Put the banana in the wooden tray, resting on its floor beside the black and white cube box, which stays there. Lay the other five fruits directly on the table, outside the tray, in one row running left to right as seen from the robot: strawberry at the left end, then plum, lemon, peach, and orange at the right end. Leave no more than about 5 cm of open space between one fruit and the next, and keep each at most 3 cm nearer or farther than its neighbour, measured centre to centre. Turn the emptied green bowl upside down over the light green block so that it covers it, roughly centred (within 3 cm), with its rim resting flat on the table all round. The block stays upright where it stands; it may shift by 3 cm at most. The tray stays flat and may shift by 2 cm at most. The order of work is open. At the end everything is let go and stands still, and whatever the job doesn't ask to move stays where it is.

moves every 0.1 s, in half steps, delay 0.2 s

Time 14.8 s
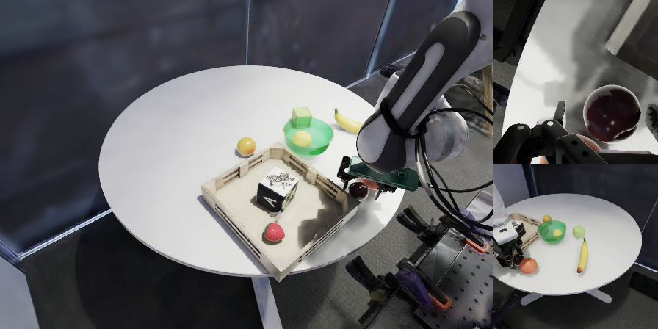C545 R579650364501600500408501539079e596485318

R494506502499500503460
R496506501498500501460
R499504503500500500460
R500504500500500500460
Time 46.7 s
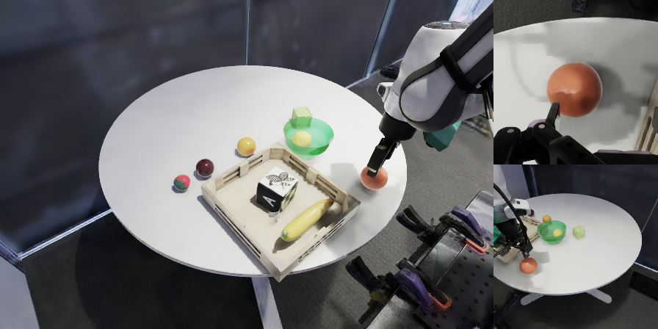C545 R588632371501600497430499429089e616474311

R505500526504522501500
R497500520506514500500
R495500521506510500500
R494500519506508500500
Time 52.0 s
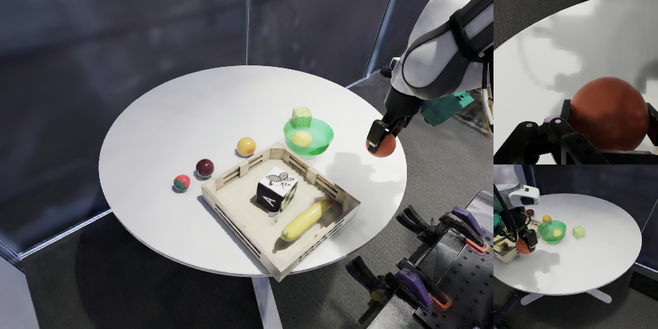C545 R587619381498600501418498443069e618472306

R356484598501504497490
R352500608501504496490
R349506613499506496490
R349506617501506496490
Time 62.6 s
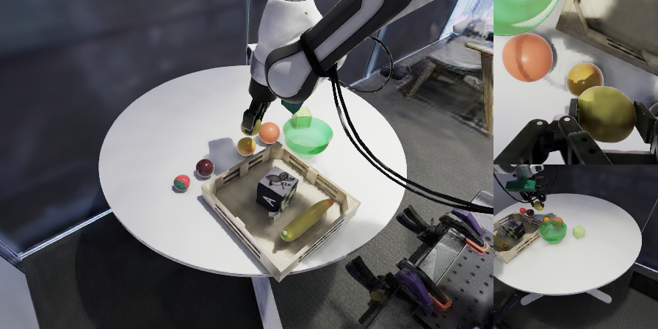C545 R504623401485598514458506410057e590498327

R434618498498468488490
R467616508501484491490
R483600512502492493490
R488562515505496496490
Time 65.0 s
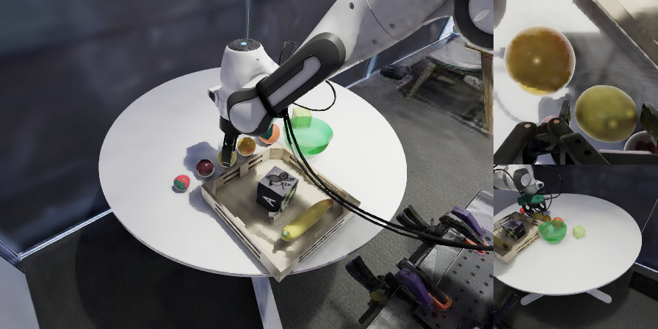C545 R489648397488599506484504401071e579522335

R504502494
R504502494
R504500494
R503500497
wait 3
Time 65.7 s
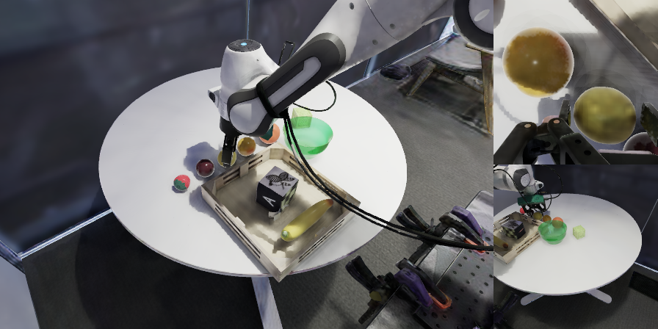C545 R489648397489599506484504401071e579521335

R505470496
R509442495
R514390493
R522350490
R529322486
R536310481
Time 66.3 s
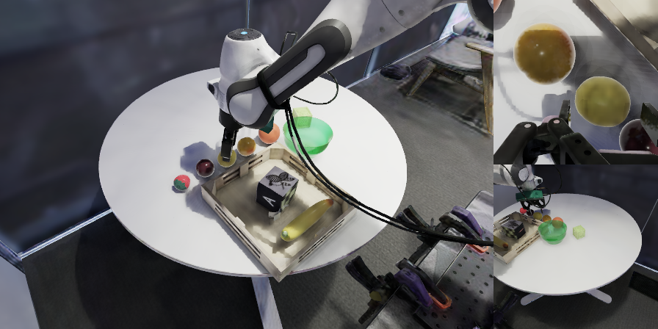C545 R489640397488599506484504401071e581516333

R541310479
R544314480
R557326493497494503464
R570336507496490508464
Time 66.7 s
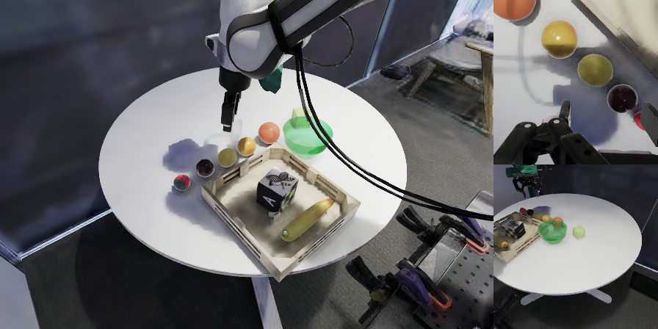C545 R491611396488599506484504401071e588499327

R605382539494480519467
R633420565491470529477
R654468588490466538487
R660496598491464541500
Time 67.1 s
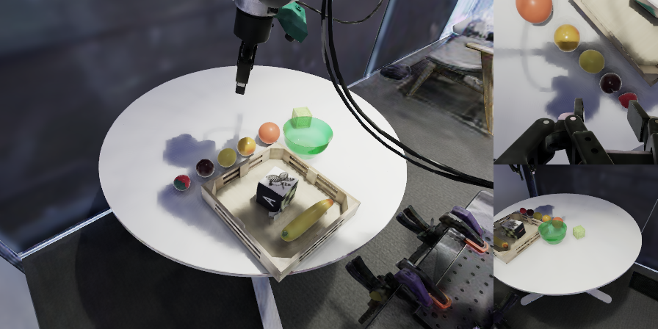C545 R501587397482598502491501400043e599486321

R645536599495470551500
R626566593495476557500
R602600585494488561500
R583626585494496566500
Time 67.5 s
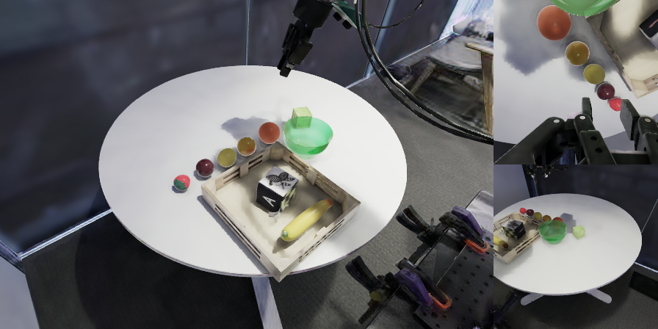C545 R527586410462592490509493401035e614483325

R569642586492502567500
R564646590492506567500
R553628589492508560500
R545606590492508556500
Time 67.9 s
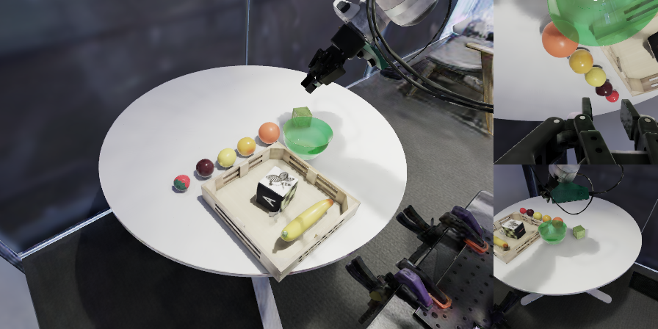C545 R545606418434573481516490402035e629493339

R527574582495506546500
R516550575496506537500
R502524561499504526500
R495508551502504516500
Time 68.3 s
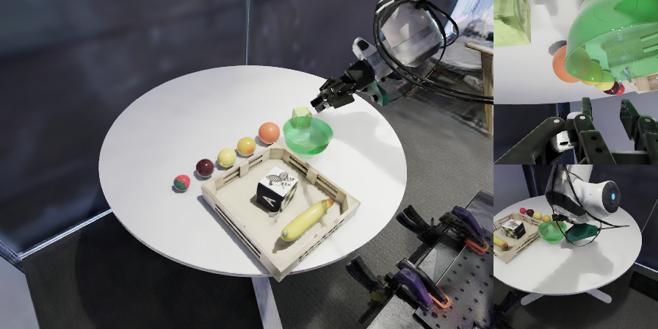C545 R553621423420557480516488402035e639507350

R491498541503502509500
R494496536503502508500
R499498532502502506500
R502502531
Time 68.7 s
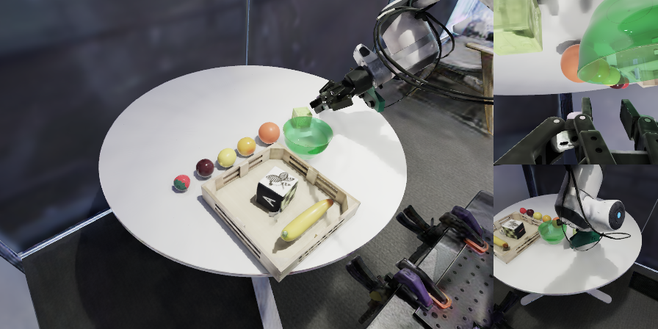C545 R553623426417551480517489402035e642514353

R503506527
R502506518
R501506510
R501502504
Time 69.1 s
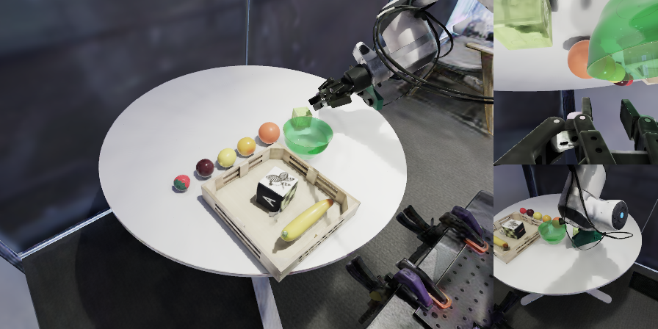C545 R553622429415550481516490402035e642516354

hold
R501498497
R502498495
R504500494
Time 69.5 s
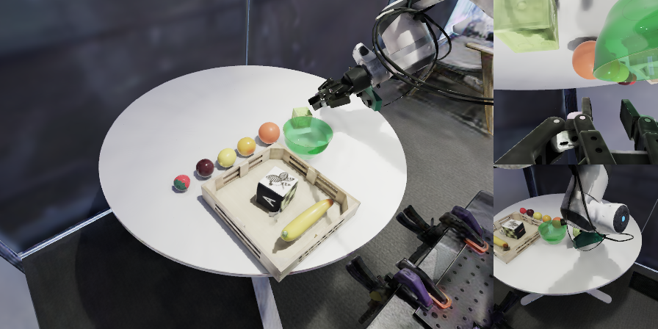C545 R552623431415549482515490402035e642518354

R504500494
R502500495
R502498495
R501498496
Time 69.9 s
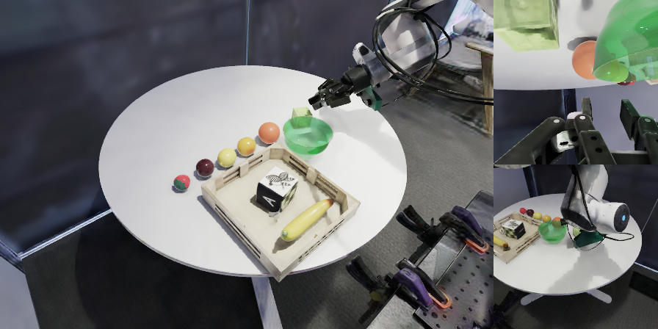C545 R553623431415549481516490402035e642518354

R502498495
R485512495
R470524494
R453540493
R440556498
R444564505
R454566514
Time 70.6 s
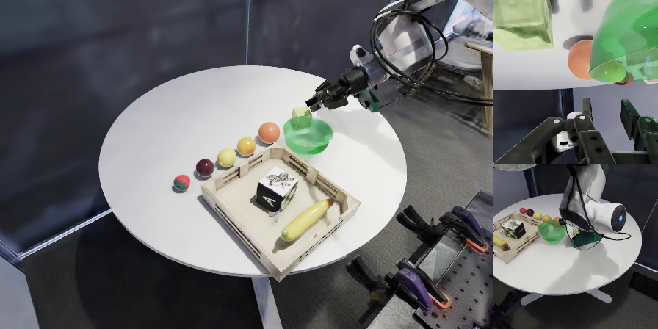C545 R550624429415548480517489402035e641519355

R467560520504506499500
R476554523504506499500
R485540524504506499500
R489532523506504498500
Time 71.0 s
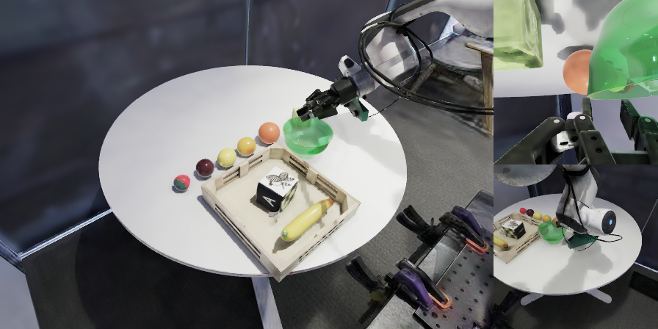C545 R544631426415548479518488402035e638523357

R491524522506504498500
R491520522508504497500
R490520520508502497466
R490520520505502496466
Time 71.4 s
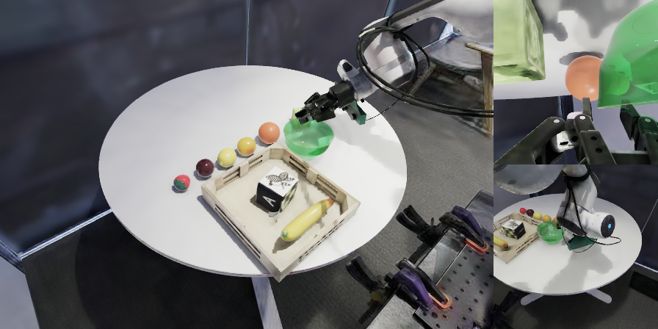C545 R543633427415548479517487402035e638526358

R491518516503502497469
R495516510503502497479
R500510506502502499488
R503506503500500500495
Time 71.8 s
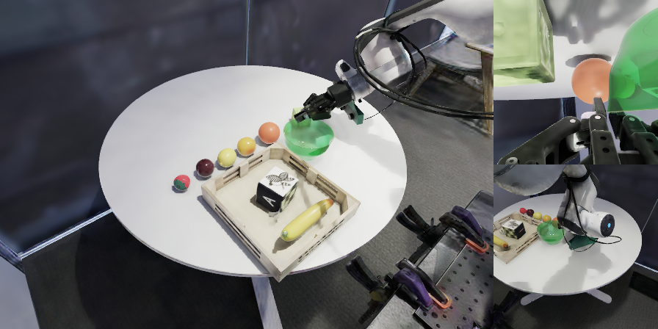C545 R542635429415549481516489402009e637527358

R504506501500500500495
R504506501500500500495
R504504499
R504504499
R504504499
R504504499
R504504499
R504504499
R504504499
R504504499
R503504497
R503476497493502498495
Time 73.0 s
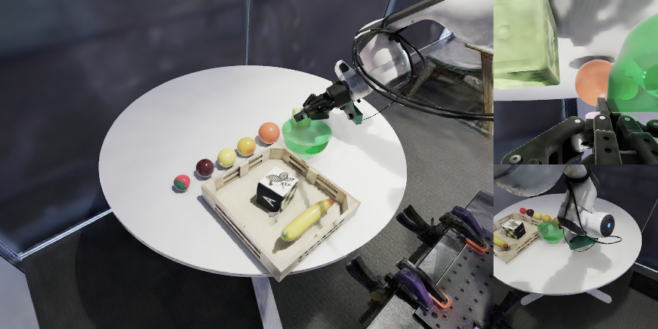C545 R542635430415549481515490402006e636528358

R503448497484504497495
R502420495451516492495
R499394492418524489495
R495388491395532486495
R491398493385534486495
R491422493380536485495
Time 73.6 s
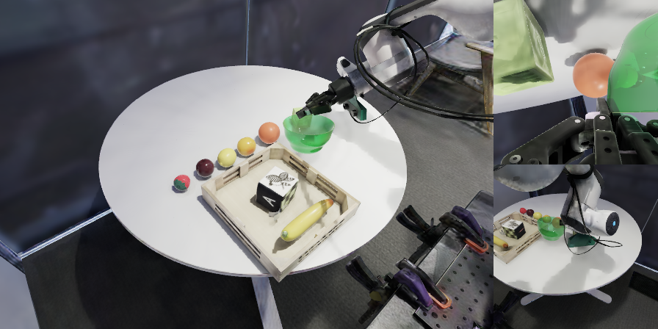C545 R543631430415547477507467406006e636527358

R491444493378536486495
R490458495376538487495
R489468498375538487495
R487470500375538489495
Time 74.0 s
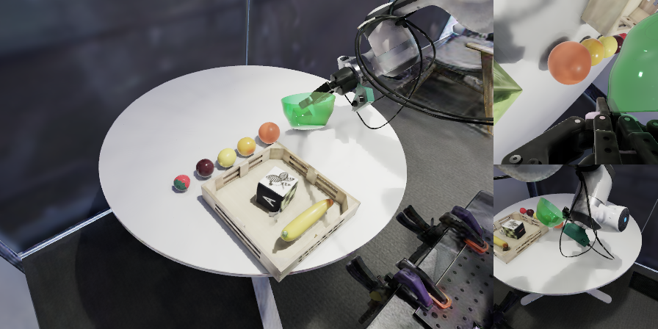C545 R544623430414539468486422439005e633527358

R489470504373538490495
R489468506373538490495
R491464505373538490495
R491462505373538490495
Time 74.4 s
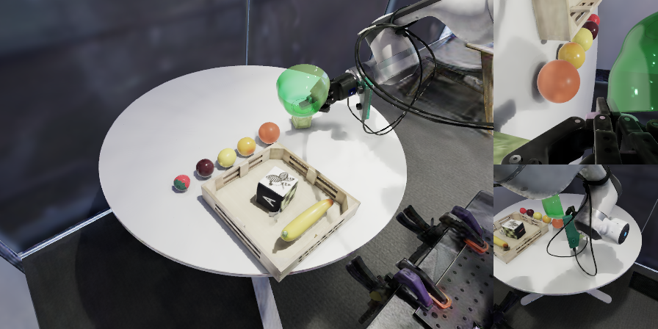C545 R544623429409527467472404498005e633533359

R492460503373538490495
R495458498373536490495
R495458493371536490495
R499458490371538490495
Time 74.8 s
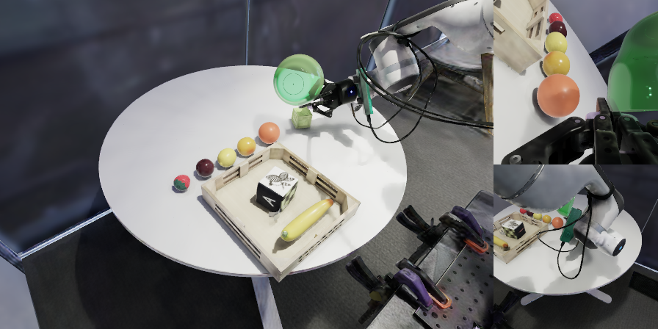C545 R543624432404515476473428564005e634535360

R500458489371538489495
R504464488373538488495
R504466486374538485495
R502488482380536485495
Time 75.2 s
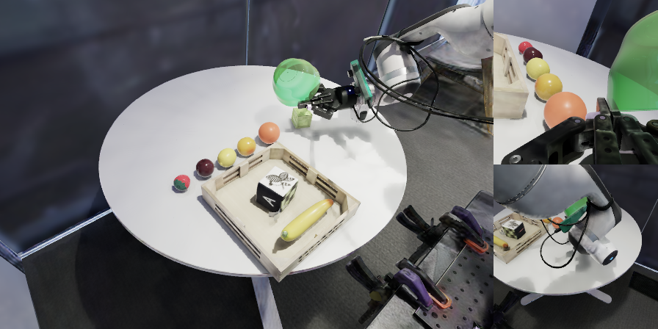C545 R543624433401509487485472595005e635534360

R501508478387532487495
R500524477414524490495
R496536478437516495495
R493530481459510498495
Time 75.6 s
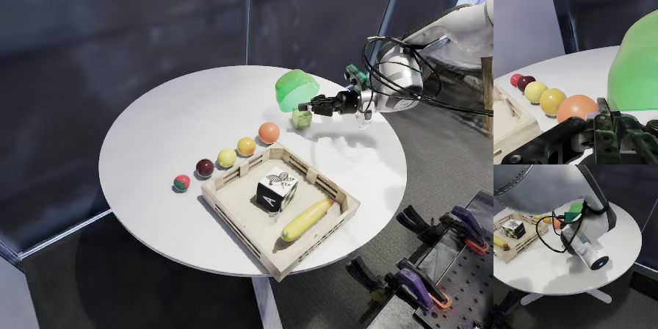C545 R544628434401512499502525597005e635530359

R489522487473506501495
R487506492480504503495
R485490499484504503495
R484480503486504503496
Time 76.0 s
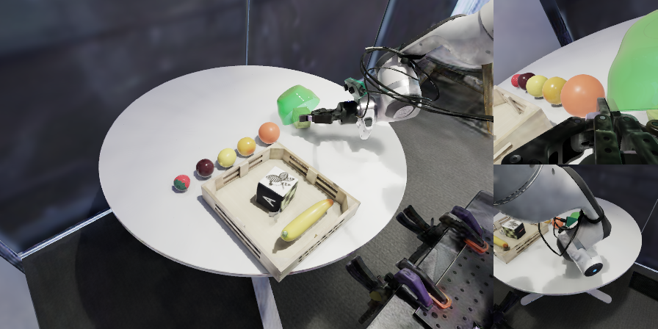C545 R545636431401515501507540591005e634532359

R484478503486504503496
R484478503486504503496
R486478503486504503496
R485480501488502502496
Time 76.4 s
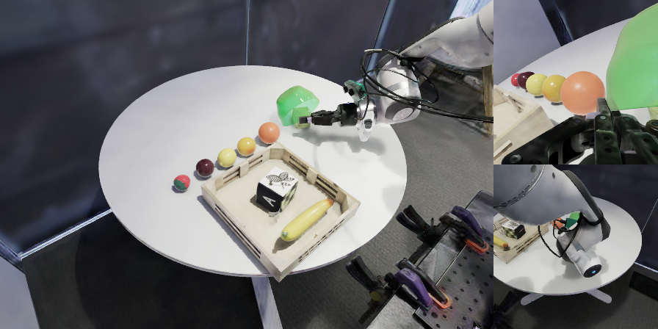C545 R545637431401515502508541591005e634533359

R489482500492502501496
R496486499
R500488500
R504490499
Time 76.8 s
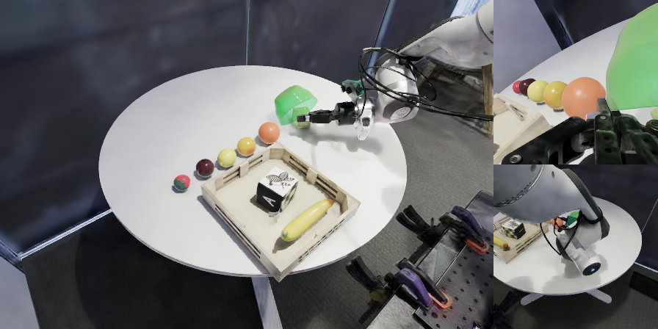C545 R543636432401514502508546588005e634533359

R505494496
R504496494
R504498492
R504500492
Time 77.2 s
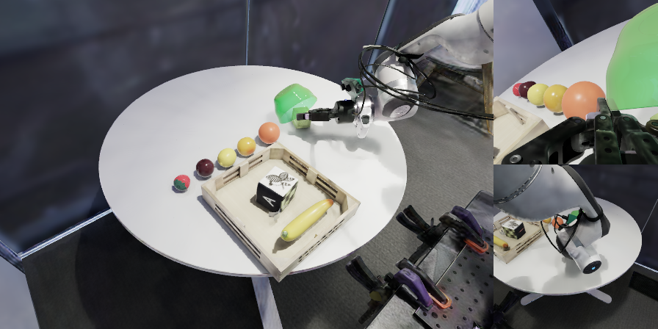C545 R543635432401514502509547588005e634532359

R504500494
hold
hold
hold
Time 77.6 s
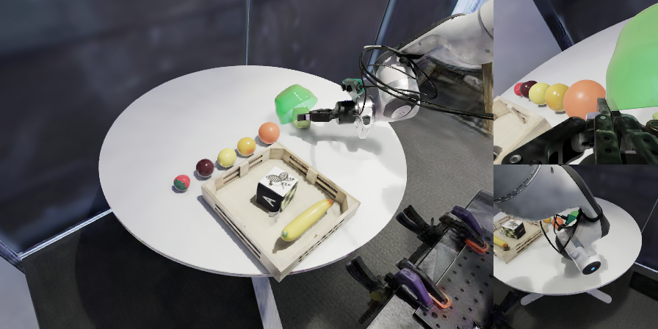C545 R544635431401514502509547588005e634531359

hold
hold
hold
hold
hold
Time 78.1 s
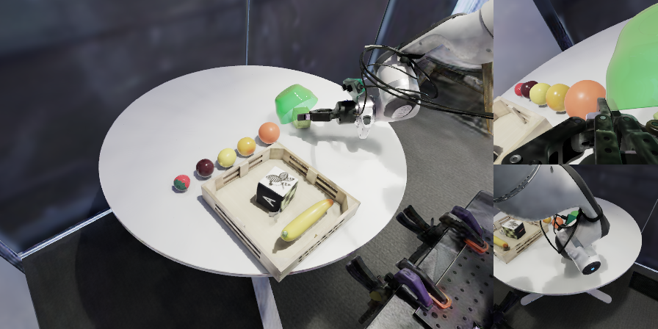C545 R544634431401514502509547588005e634531359

R501500502501500502516
R501500502500500500516
R508512497503498497515
R514524493507498491505
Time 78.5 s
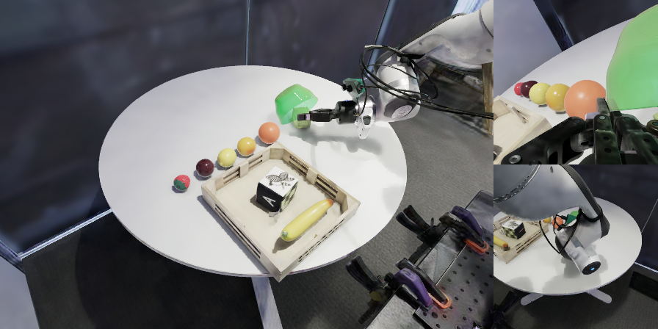C545 R544634431401514502509546588011e634531359

R521536488510498486500
R526544482511496483500
R529546479515494482500
R529546479518492479500
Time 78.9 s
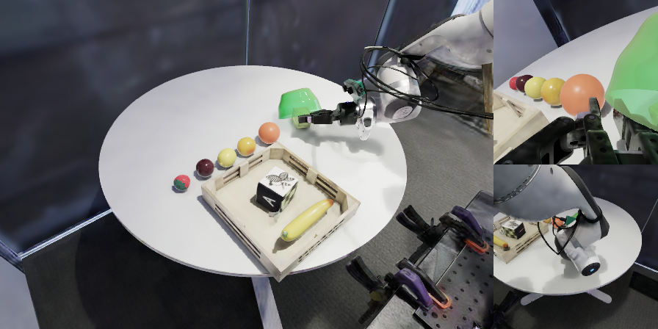C545 R545637431402517503511543590021e634531359

R528548477522488477500
R526546478524486477500
R532538472520488478500
R537532468514488480500
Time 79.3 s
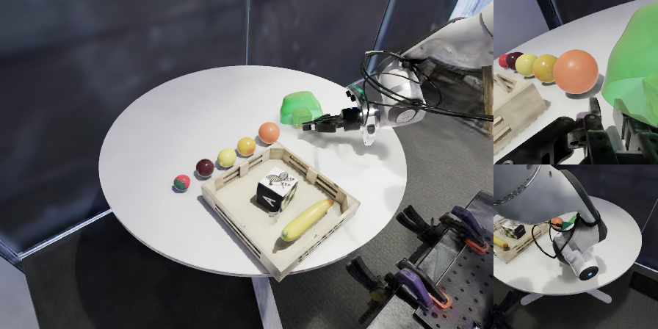C545 R550644429403525505513532594021e635530359

R544520463507490485500
R551512463504492488500
R556488461501492491500
R561464462500494494500
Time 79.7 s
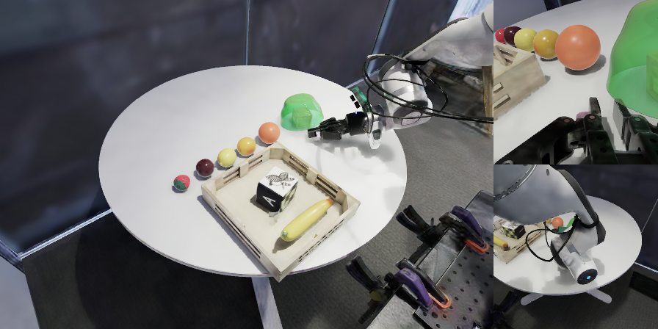C545 R555648426405531504513525596021e635528358

R551418469501494496540
R537380474499494496540
R524362477499492498540
R513360476497492499540
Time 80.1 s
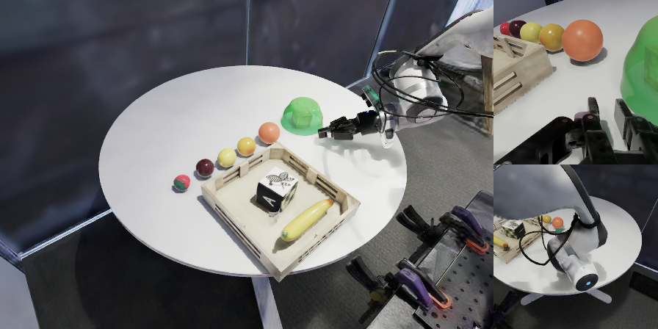C545 R562643424406533506514524596028e637521356

R506386475493492498540
R504412475491494499538
R504448475491494499529
R503474478492494501520
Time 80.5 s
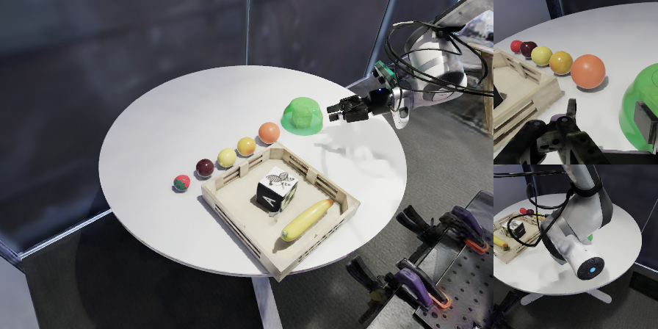C545 R564623424406534506513521597069e638506349

R502490482492494501511
R502494487492494503500
R501494491492494503500
R502492495492494503500
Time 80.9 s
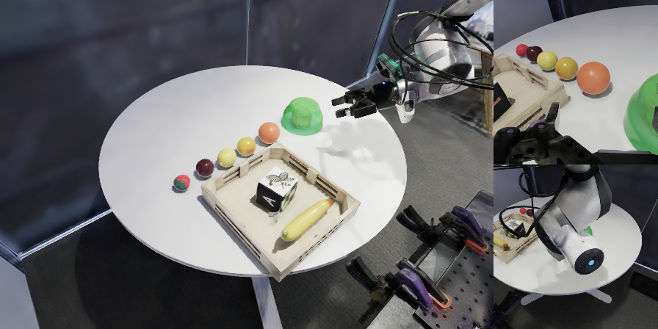C545 R564621422406535505513521597089e637502347

R503494497494496502500
R501494502
R500496506
R498496507
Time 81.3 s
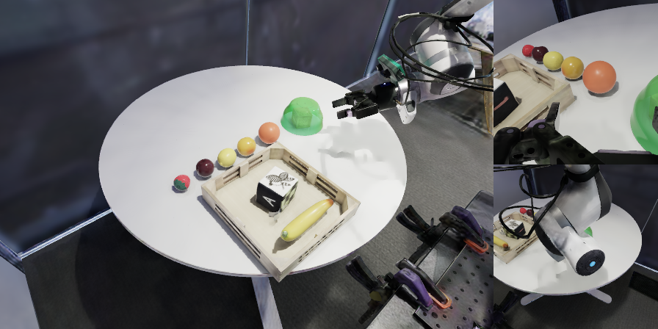C545 R565620420406534502511524596089e637502347

R498500507
R498502505
R498504501
R498504501
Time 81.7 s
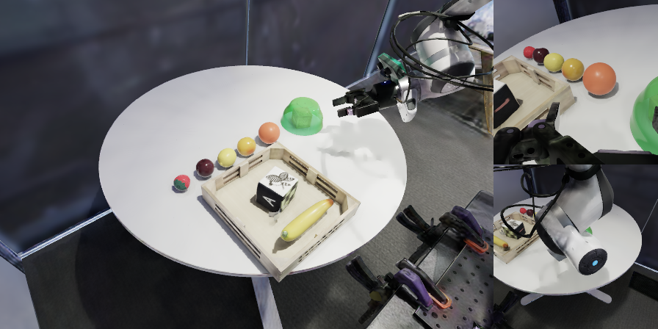C545 R565619421406534502511524596089e637502347

R498504501
R498504501
R498504501
R498504501
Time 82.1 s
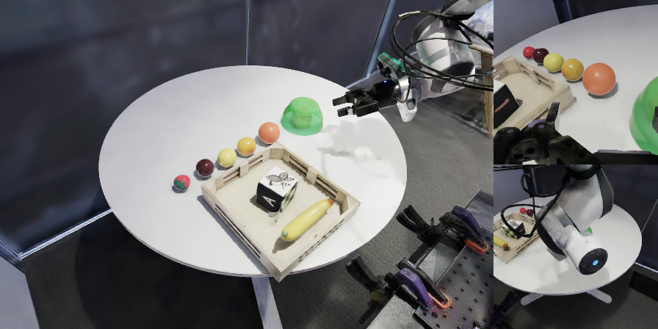C545 R565619421406534502511524596089e637502347

R498504501
R498504501
R498504501
hold
